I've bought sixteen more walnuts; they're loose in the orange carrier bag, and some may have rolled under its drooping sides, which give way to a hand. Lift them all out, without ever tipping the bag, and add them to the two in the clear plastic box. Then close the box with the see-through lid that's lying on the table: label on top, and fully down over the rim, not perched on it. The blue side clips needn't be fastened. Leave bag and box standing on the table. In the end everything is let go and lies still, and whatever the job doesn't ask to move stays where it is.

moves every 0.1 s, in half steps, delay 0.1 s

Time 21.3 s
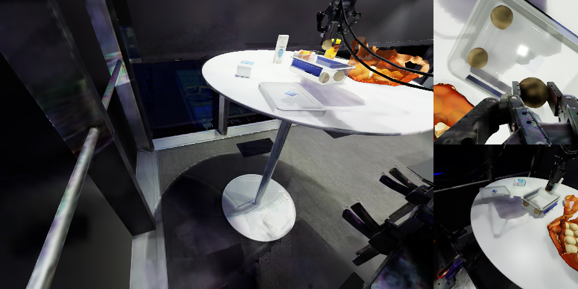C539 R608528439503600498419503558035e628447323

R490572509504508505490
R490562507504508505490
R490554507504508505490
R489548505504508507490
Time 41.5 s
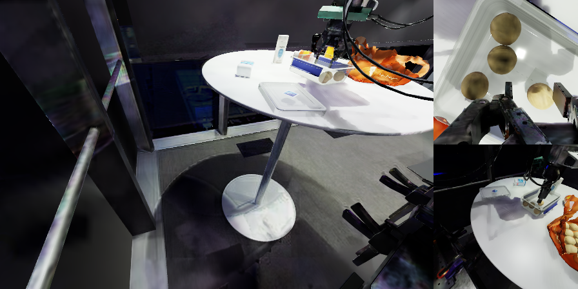C539 R608544434500600500421500561050e629443320

R506370500502492501500
R511344501507482502500
R541346505510470506500
R567358510512462505500
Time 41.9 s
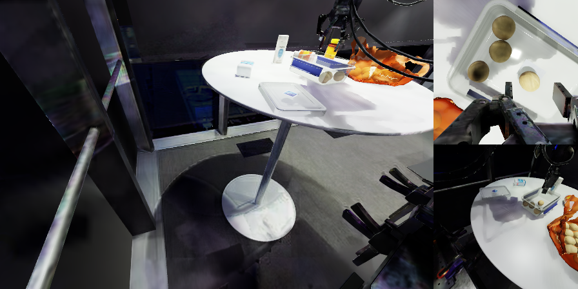C539 R608526434497600501418497557050e631439317

R591404512510460506500
R598442516510460506500
R592474518510464506500
R586496517508464506500
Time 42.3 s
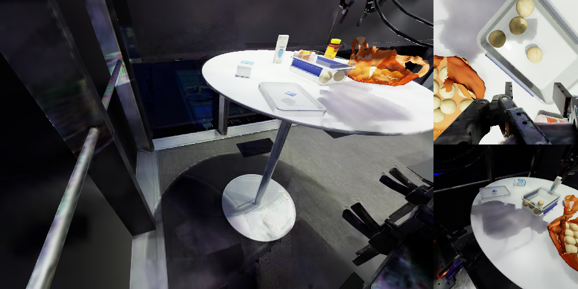C539 R621509437493600506408491539050e638433314

R582504516508464508500
R573506517509466510500
R574506521511466511500
R577508522511464511500
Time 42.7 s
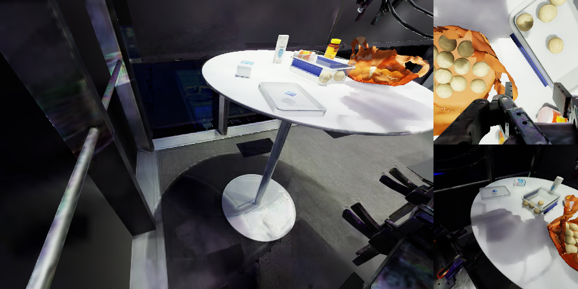C539 R635508439489599507403487521050e644432315

R573508523513468511500
R575512529513468511500
R578514532513466511500
R574518535513468509500
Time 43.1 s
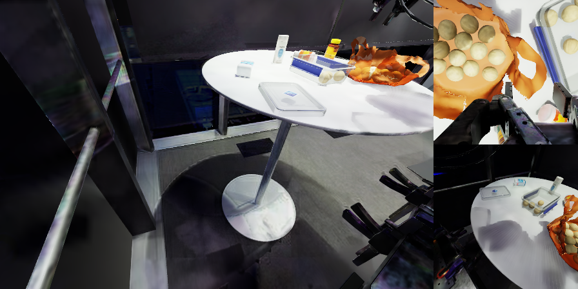C539 R648508440482598509402482503050e650433315

R572534542513468509500
R569550545511468509500
R563562547511466509500
R542582544510468507500
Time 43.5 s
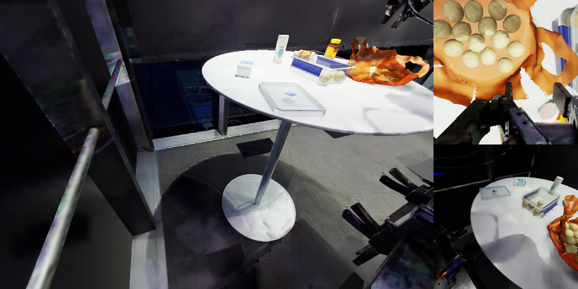C539 R660511443476596511404478485050e656436318

R521594544510470507500
R501604541510472507500
R493582541510480506500
R484584540509486504500
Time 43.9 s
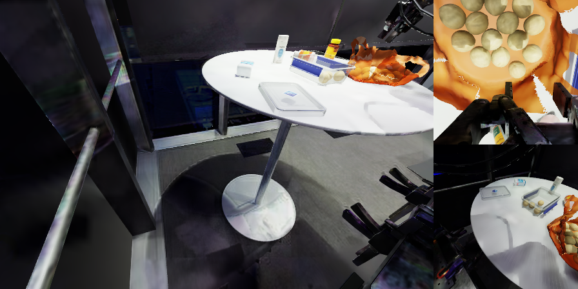C539 R664523446470595509409474469050e660442323

R478584539509488502500
R473590537509490502500
R478580533509494502500
R482574532506498500500
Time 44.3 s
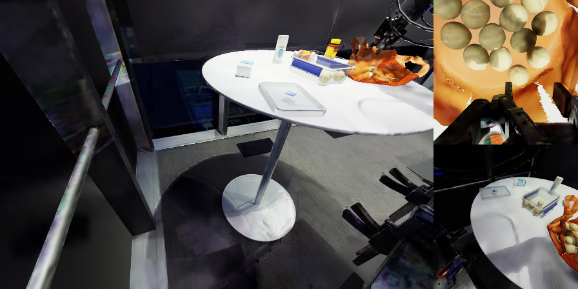C539 R660533448467594508412473461050e661447327

R485566529506500500500
R487558527506502498500
R487552527506502498500
R489548526506502498500
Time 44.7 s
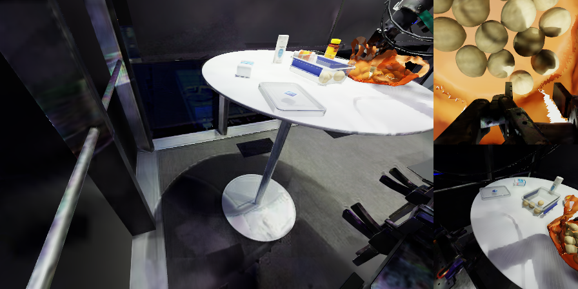C539 R658541449466594508413472460050e661450329

R490542524506504498500
R492538523506504498500
R492536523505504496500
R492536523505502496500
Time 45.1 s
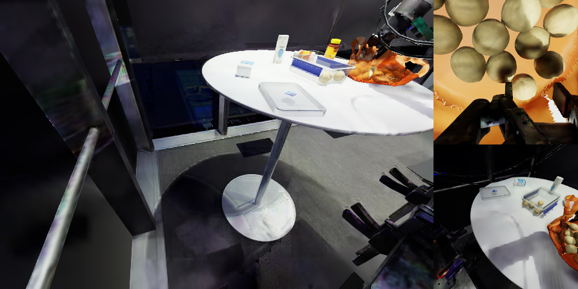C539 R657545450466594508413472460050e661452330

R491538521505502496500
R493536521505502496500
R497532518505504496500
R499526517503504497500
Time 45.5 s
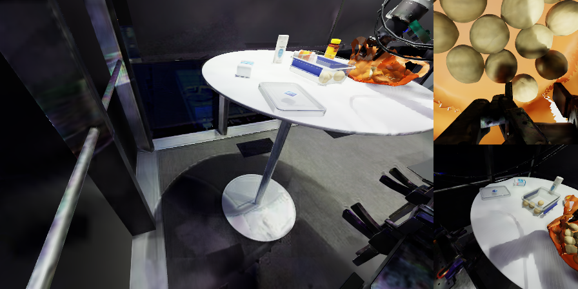C539 R656547450466594508413472459050e660453331

R500522516503504497500
R500518516503504497500
R500518516503504497500
R500516516
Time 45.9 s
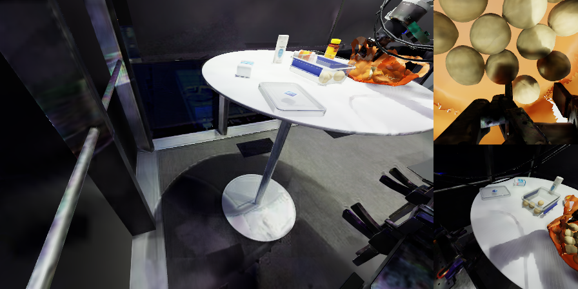C539 R655549451466594509413472459050e660454331

R499512513
R502506508
R503500503
R504498501
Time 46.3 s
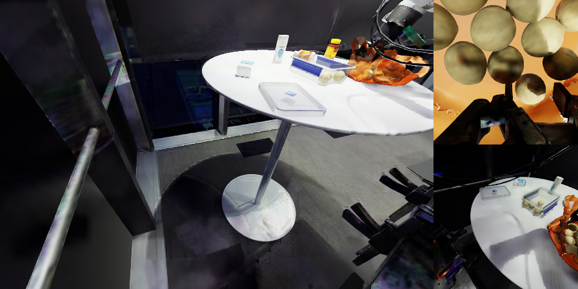C539 R655551453467594510412474460050e659455332

R504496499
hold
hold
R497500497
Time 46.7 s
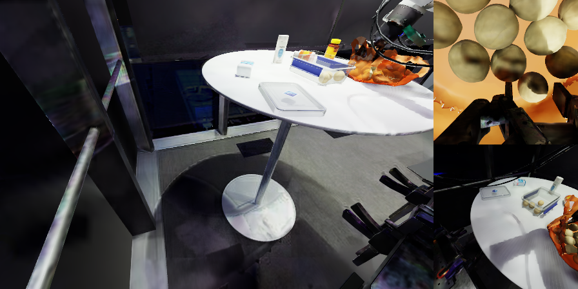C539 R656550453468594510412474460050e659455332

R497500497
R497500497
R499500496
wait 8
R499500496500498500460
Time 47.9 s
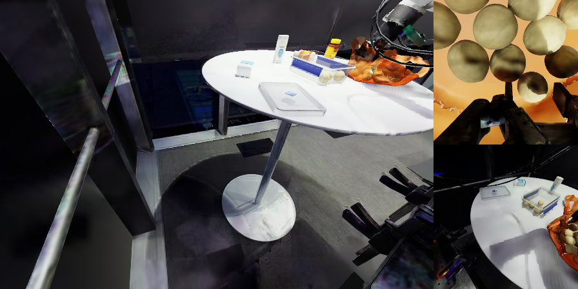C539 R656550453468594510412474461050e659455332

R499500496500498500460
R499500496500498500460
R499500496500498500463
R499498496500498500467
